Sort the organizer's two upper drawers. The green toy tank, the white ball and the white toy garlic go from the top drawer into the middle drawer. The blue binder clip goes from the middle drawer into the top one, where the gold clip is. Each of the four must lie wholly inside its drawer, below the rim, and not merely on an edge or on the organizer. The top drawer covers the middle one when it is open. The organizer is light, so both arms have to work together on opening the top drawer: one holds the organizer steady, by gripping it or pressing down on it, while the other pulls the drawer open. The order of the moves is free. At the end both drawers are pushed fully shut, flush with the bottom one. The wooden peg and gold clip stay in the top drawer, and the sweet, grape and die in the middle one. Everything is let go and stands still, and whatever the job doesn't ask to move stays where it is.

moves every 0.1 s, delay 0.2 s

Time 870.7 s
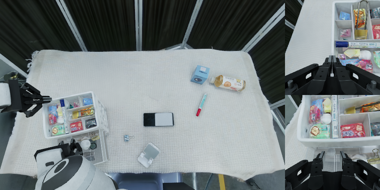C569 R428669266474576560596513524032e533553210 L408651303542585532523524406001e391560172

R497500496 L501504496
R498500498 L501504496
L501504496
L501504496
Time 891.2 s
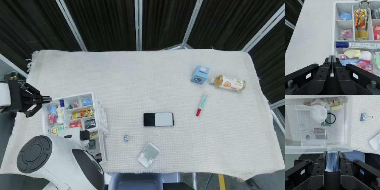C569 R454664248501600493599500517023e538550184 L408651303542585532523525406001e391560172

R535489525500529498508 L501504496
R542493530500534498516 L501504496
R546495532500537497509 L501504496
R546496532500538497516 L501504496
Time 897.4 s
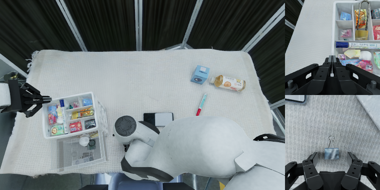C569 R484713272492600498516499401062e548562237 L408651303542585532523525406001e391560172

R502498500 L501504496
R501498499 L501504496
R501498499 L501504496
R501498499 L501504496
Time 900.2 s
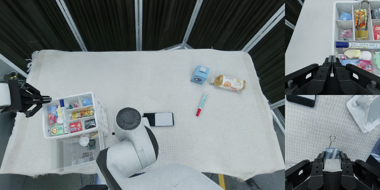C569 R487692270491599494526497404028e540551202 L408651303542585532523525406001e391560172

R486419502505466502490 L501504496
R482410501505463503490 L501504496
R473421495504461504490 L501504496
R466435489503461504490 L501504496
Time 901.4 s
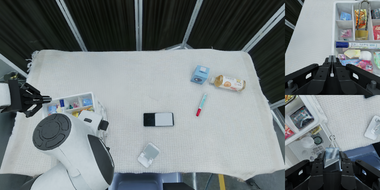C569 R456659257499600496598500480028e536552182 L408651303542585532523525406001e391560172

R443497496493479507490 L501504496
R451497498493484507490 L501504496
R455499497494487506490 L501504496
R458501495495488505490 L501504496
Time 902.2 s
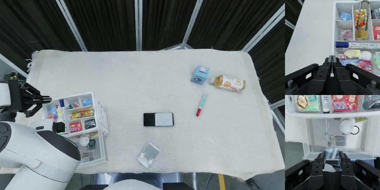C569 R434660252498600492598504519028e538553214 L408651303542585532523525406001e391560172

R486543505497501503490 L501504496
R488545503497502503490 L501504496
R488540502498502503490 L501504496
R488533502498503503490 L501504496
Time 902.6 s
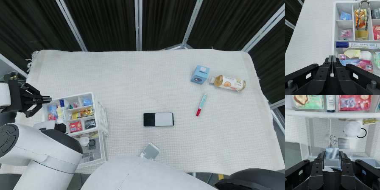C569 R432670252498600491597504522028e537557223 L408651303542585532523525406001e391560172

R488522502499503502490 L501504496
R489513503499502502490 L501504496
R489508504500502502490 L501504496
R489505505500502502490 L501504496
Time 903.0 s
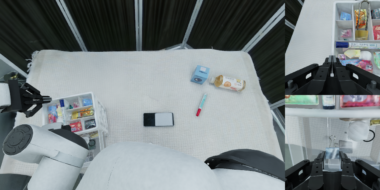C569 R432677251497599489598505522028e535559228 L408651303542585532523525406001e391560172

R489505505501502502490 L501504496
R489505505500502502490 L501504496
R489505504500502502490 L501504496
R491504502 L501504496
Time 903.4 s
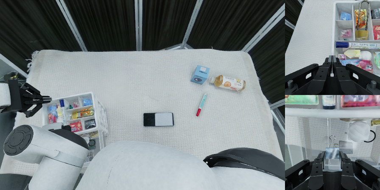C569 R432678252497599490598505521028e535560229 L408651303542585532523525406001e391560172

R494502502 L501504496
R497500501 L501504496
L501504496
L501504496
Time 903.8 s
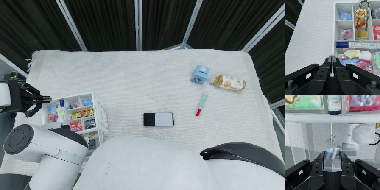C569 R429679253495599490598507520028e534561231 L408651303542585532523525406001e391560172

L501504496
L501504496
L501504496
L501504496
L501504496
L501504496
L501504496
L501504496
R502501499500500500514 L501504496
R502501499500500500514 L501504496
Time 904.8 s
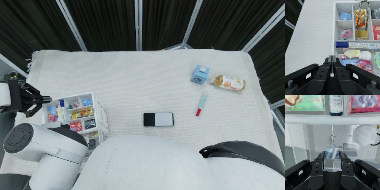C569 R429679253495599490598507520028e534562231 L408651303542585532523525406001e391560172

R502501499500500500514 L501504496
R501500500500500500507 L501504496
L501504496
R499498502 L501504496
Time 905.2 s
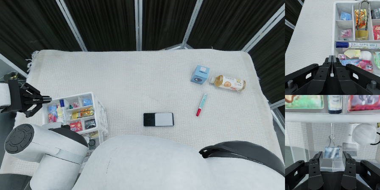C569 R430679252496599489598507520042e534562231 L408651303542585532523525406001e391560172

R499498502 L501504496
R499498502 L501504496
R499498502 L501504496
R499498502 L501504496
R499498502 L501504496
R502481504501501500500 L501504496
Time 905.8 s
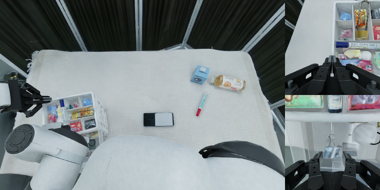C569 R429679252495599489598507520042e534561231 L408651303542585532523525406001e391560172

R504464507502502500500 L501504496
R511462512508510501506 L501504496
R520465515514518501506 L501504496
R529478516520525501511 L501504496
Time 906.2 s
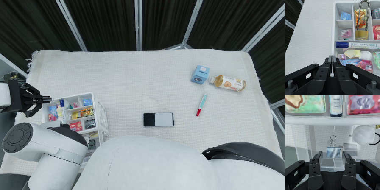C569 R428674254492599491598509517043e535559227 L408651303542585532523525406001e391560172

R535491514524529501505 L501504496
R540498514526531501511 L501504496
R542500517528532501506 L501504496
R533500514521522500505 L501503496
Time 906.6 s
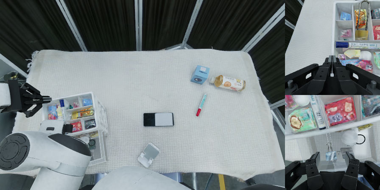C569 R434668259490599512599511492054e537553213 L408651303542585532523525406001e391560172

R522499509513512500500 L501504496
R512498505506505500500 L501504496
R506498504503502500500 L501504496
R504499502 L501504496
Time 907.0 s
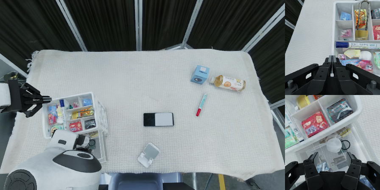C569 R441668262494595530596514476059e538551202 L408651303542585532523525406001e391560172

R504500501 L501504496
R503500500 L501504496
R503500499 L501504496
R502500499 L501504496
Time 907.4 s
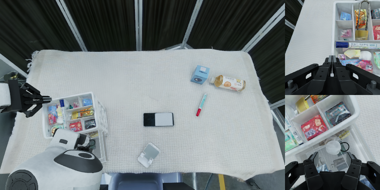C569 R442668263494595530596514475059e538551201 L408651303542585532523525406001e391560172

L501504496
L501504496
L501504496
L501504496
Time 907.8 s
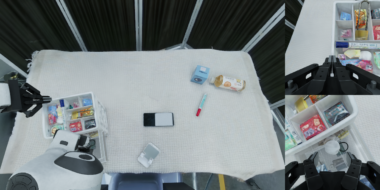C569 R442668263494595531596514475059e538550200 L408651303542585532523525406001e391560172

L501504496
L501504496
R499506502 L501504496
R498512504 L501504496
R497519505 L501504496
R495526504497500501500 L501504496
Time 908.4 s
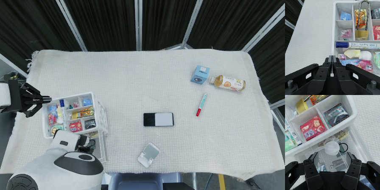C569 R443668263495594533596514476059e538550200 L408651303542585532523525406001e391560172

R494526503495500501500 L501504496
R492525501494500501500 L501504496
R491520501494500501500 L501503496
R489516501495500502500 L501504496
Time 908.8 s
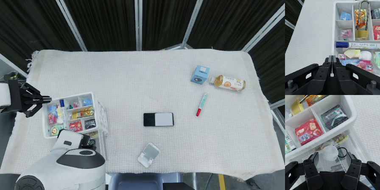C569 R444673266496594535596514476059e538551207 L408651303542585532523525406001e391560172

R488510501496500502500 L501504496
R489506501497500501500 L501504496
R489503501497500501500 L501504496
R490501501497500501500 L501504496
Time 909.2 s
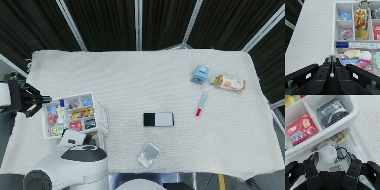C569 R444677266495594534596514475059e537553211 L408651303542585532523525406001e391560172

R490501501497500501500 L501504496
R491502501497500501500 L501503496
R492502501 L501504496
R494503500 L501504496
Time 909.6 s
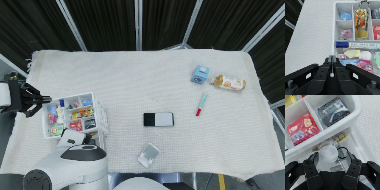C569 R443677266495594533596514476059e537553212 L408651303542585532523525406001e391560172

R497502500 L501504496
R500501501 L501504496
L501504496
R502498501 L501503496
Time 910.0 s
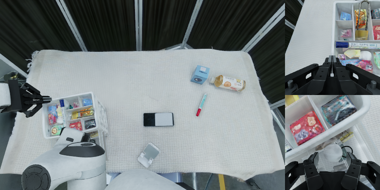C569 R441678266494595530596515475059e537554215 L408651303542585532523525406001e391560172

R502498501 L501504496
R502498500 L501504496
R502498500 L501504496
R502498500 L501503496
R502498501 L501504496
R502498501 L501504496
R502498501501500500460 L501504496
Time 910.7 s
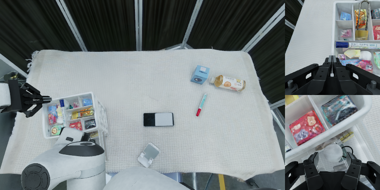C569 R441678266494595530596514475059e537554216 L408651303542585532523525406001e391560172

R502498501501500500460 L501504496
R502498500501500500460 L501503496
R502499500501500500460 L501504496
R502500500500500500471 L501504496
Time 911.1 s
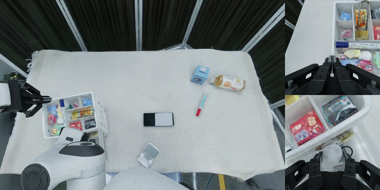C569 R441678266494595531596514475035e537554216 L408651303542585532523525406001e391560172

R502501499500500500471 L501504496
R502502498500500500471 L501504496
R502502498 L501504496
R502501499 L501503496
L501504496
